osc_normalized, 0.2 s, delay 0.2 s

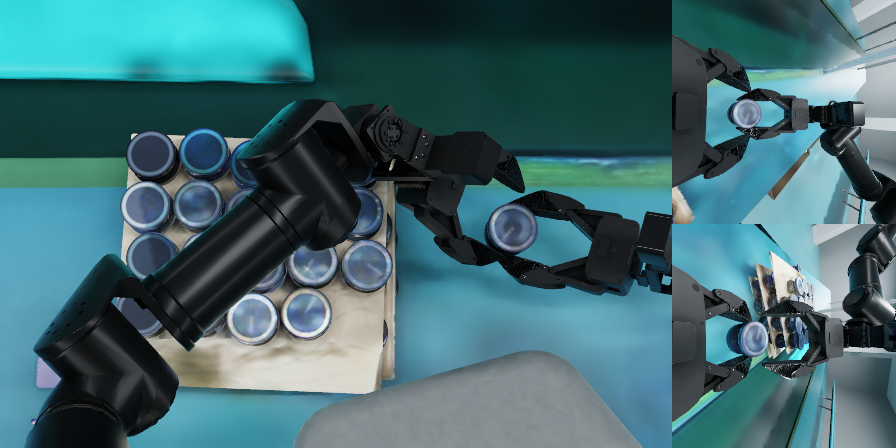R 360 -156 101, 31 86 -41, 94 -34 0, 58. L 361 -159 138, -27 -74 -62, -94 35 -1, 80. Camera 149 56 1178, 20 0 -98, -1 -100 0

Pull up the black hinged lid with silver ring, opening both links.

[0.000, 0.000, 0.000, 0.000, 0.000, 0.000, 0.64, -0.004, -0.010, -0.018, 0.000, 0.000, 0.000, -0.62]
